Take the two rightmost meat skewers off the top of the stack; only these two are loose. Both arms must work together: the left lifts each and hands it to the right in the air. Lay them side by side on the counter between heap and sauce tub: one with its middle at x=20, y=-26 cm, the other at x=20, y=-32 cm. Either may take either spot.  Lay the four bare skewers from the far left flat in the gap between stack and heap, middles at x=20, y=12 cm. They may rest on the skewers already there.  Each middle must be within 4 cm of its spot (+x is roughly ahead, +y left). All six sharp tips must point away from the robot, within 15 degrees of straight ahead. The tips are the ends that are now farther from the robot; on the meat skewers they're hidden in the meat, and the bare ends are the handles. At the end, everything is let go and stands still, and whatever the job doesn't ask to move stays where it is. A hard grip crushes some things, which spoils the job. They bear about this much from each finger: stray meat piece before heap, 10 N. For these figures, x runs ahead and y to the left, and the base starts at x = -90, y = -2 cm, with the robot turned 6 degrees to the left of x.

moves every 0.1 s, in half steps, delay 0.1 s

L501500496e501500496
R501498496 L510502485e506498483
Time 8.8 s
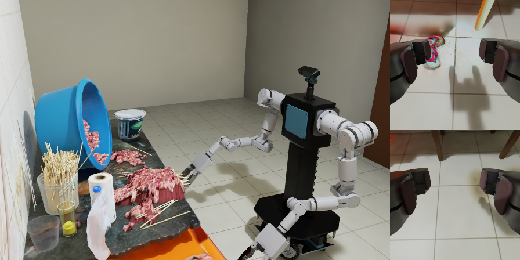C520 R474808807431567474469504595101e623751872 L565833613434571474462498593102e718754664 E500526

R504498495 L518504470503498499500e510496467
R503500497 L524504453505496498500e514492452
L528502438505496498500e517486438
L532496427505496498500e522480425
L536490415505496498500e526474414
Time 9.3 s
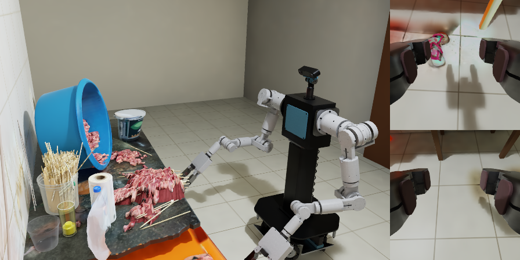C520 R474808807431568474469504595101e623751872 L571834602435572476460494591102e721750651 E500526

L537480407507494498500e530464404
L538468399507494498500e530454398
L537454394506494500500e530444392
L536442392506492500500e529432389
L533430395509492499500e524420390
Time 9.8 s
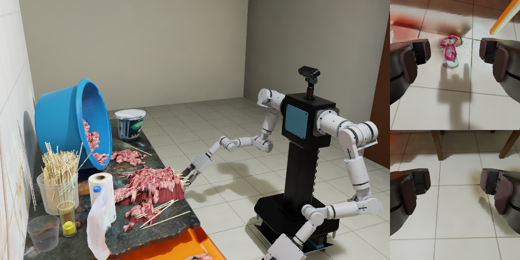C520 R474808807431568474469504595101e623751872 L580824577437574478454487588102e728737626 E500526

L527416399509494499500e519408392
L521400403508494501500e518396396
L517392415508494501500e515386403
L513382426508494501500e512378412
L508374439508494501500e508370422
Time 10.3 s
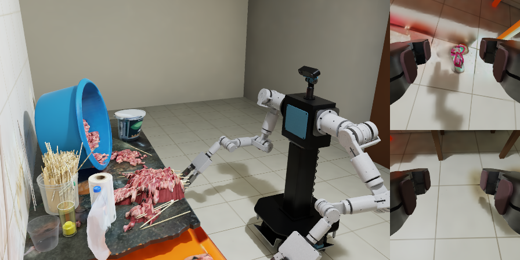C520 R474808807431568474468504595101e623751872 L585799555437576482449477583102e733711601 E500526

L502370454506494500500e502366432
L497370467506496500500e498364444
L494372483506496500500e495364457
L492376493507496498500e492368469
L491384507507498498500e489372479
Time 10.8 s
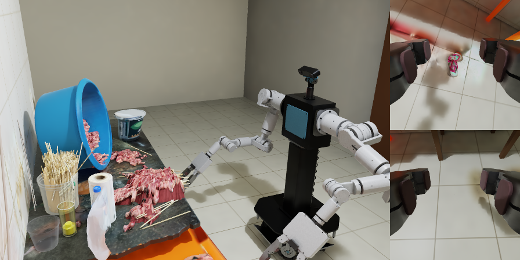C520 R474808807431568474468504595101e623751872 L583766549437576486446469578102e732678587 E500526

L491390514506498500500e491380490
L492402522507498498500e491390496
L494418528505498498500e487400501
L492440538504500495500e484418503
Re497510501 L491436531505498498500e488424508
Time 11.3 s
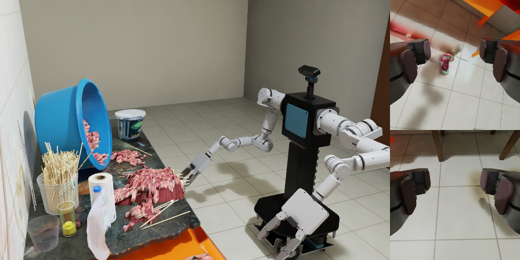C520 R474808807431567474468504595101e623750872 L581742556438578490444465575102e730651585 E500526

Re496518500 L493450523e490440509
R500504500e496518500 L498466516503500499500e495464509
R500506500e496518500 L498480510e497484507
Re496518500 L501492503e499498504
Re496518500
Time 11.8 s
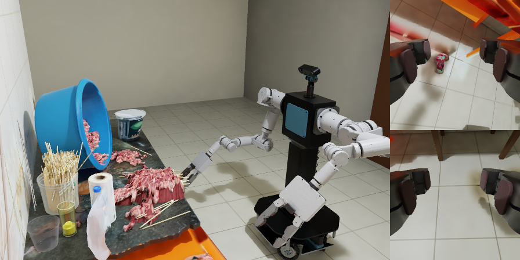C520 R474808807431567474468504595101e623749872 L579733559438578491444463574102e728640586 E500526

Re496518500
Re496518500
Re496518500
Re496518500
Re496518500
Re496518500
L499496497e500498500
L500488489498498499500e497494501
L499474480494498500500e497488503
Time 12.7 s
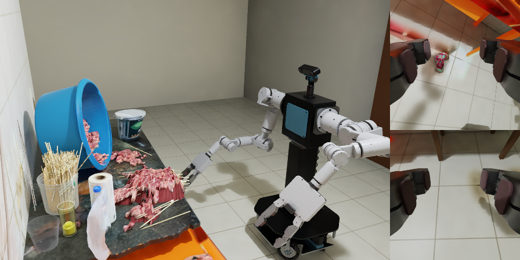C520 R474808807431567474468504595101e623749872 L579732559438578491443463574102e727639587 E500526

L497460473492498499500e494482504
L496446466490496498500e489476507
L493434463488496498500e486472508
L489426468486498497500e482468508
L480412473484498498500e479466511
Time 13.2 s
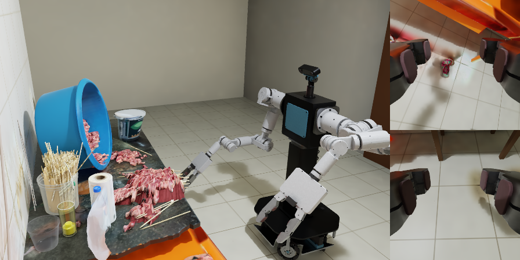C520 R474808807431567474468504595101e623749872 L578717550439577481440472575102e724633588 E500526

L475404482483498500500e474464512
L468398494485498501500e470464512
L462394511485500501500e463466514
L453394529485502501500e456468514
L446396548487504501500e449470515
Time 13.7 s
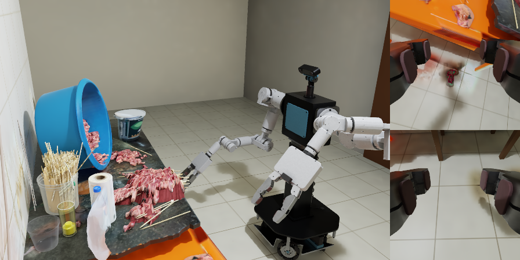C520 R474808807431567474468504595101e623749872 L569690551440574470439482577102e716625592 E500526

L440400567490506503500e445474516
L437408587492508504500e441480516
L435418604495510502500e434486516
L437430622499512504500e430492516
L441442634503512503500e430498516
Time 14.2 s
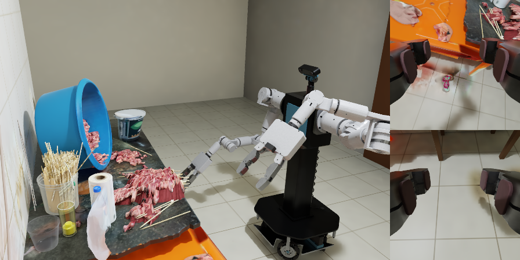C520 R474808807431567474468504595101e623749872 L554666574435570470445485582102e700620596 E500526

L448454643506514502500e427504517
L454466651510514502500e425510517
L462476652513516500500e427516517
L471486651515516499500e429522518
L481494647518516498500e431528519
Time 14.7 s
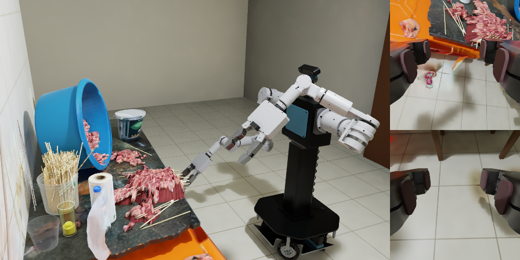C520 R474808807431567474468504595101e623749872 L543658613431571485456476587102e682623600 E500526

L490500641518516496500e434532518
L498504632519514494500e437534519
L504506621519514494500e444536519
L508508610519514494500e451538516
L511510596519512494500e458536514
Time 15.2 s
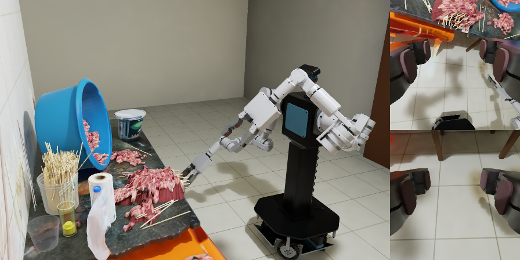C520 R474808807431567474468504595101e624749872 L543658646434575507467463587102e667631605 E500526

L512510581517510494500e463534514
L513508567515508495500e470530512
L512508554512508496500e478524509
L509506538510506497500e485518507
L505502521505502498500e490510505
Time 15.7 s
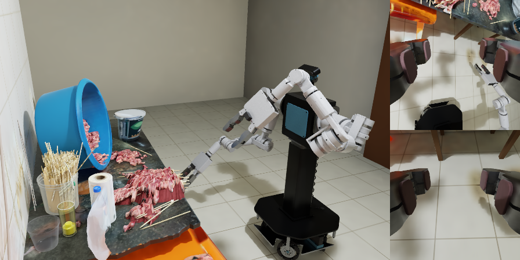C520 R474808807431567474469504595101e624749872 L546660661438576521471453584102e659637608 E500526

L502502507e494502504
hold
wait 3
R499498504e500498504
R493494512496502500500e500498517
R489492524490506503500e504498536
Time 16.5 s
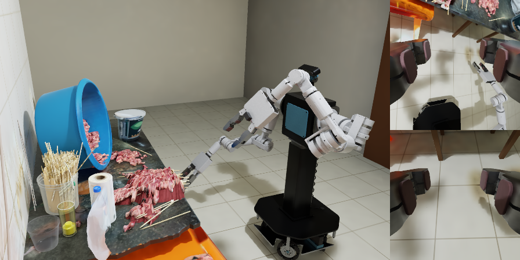C520 R474808808431567473469506595101e624748875 L546661662439576521471453583102e658638608 E500526

R485488539486508503500e506494553
R485486550482508504500e507490571
R482476559477510504500e509484585
R485472567475512503500e508476597
R488462570471512502500e510468609
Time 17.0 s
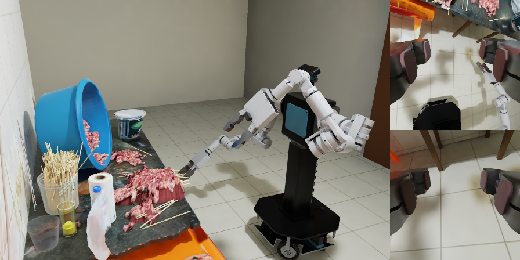C520 R469802820425558467478525594101e626744893 L547661662439576521471453583102e658638608 E500526

R497454570468508501500e512456616
R504444570466508500500e514444621
R512436564463508497500e515430623
R522428555460504493500e514416623
R530420550459502491500e511400619
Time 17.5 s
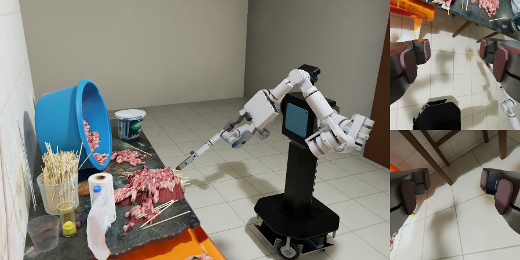C520 R471785835424545454485558580101e628729922 L547661662439576521471453583102e658638608 E500526

R539414543457502488500e508386614
R549410534457498484500e504374604
R557410524458496480500e498364591
R558408516460496476500e493360574
R561400502456496470500e485350563
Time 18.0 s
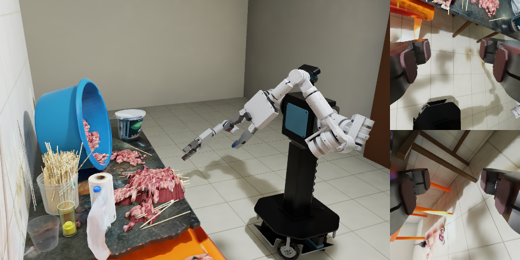C520 R483759841430533436498588548101e629697947 L546661662439576521471453583102e658638608 E500526

R562404500459494467500e479348545
R560408493461494466500e476352529
R558412488463496467500e471356515
R553414484464496465500e465362502
R548422481468496465500e463370490
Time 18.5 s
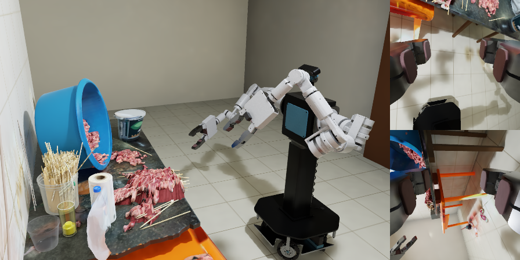C520 R498733838442524422526596510101e623661955 L546661663439576521471453583102e658638608 E500526

R542426479472496466500e463380480
R530424481475498469500e467394475
R531450480478498468500e463408469
R524452481480498473500e467422468
R520460482484498479500e471436470
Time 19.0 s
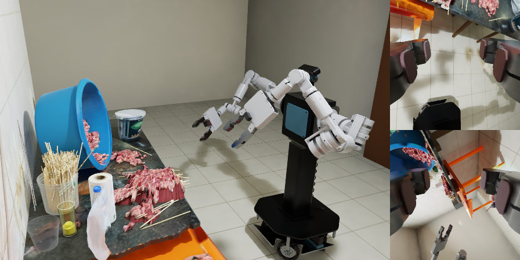C520 R507715832450520415553584488101e614635949 L546661662439576521471453583102e658638608 E500526

R516468485487500482500e478450473
R511478489492500486500e484464479
R507488494496498492500e490480488
R501496498e495494496
hold
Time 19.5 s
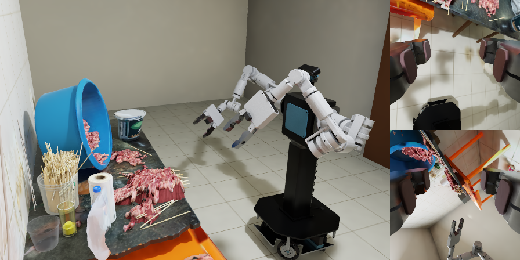C520 R510710829453518414562577483101e610626944 L546661662439576521471453583102e658638608 E500526

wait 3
R500498500e500498500
R498496499e499494497
R494490498501500498500e498488495
R491486496501498496500e495482490
R487482495503496497500e492478486
